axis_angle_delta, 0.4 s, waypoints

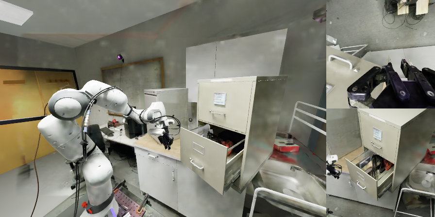R 397 -192 296, 2 -20 -98, 14 97 -19, 27. Camera -200 -558 756, 82 53 -23, 54 -84 -5

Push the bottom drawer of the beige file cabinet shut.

position: 0.6 -12.0 -1.0; rotation: -0.42 -0.88 -0.23 24.1; gripper: 0.0
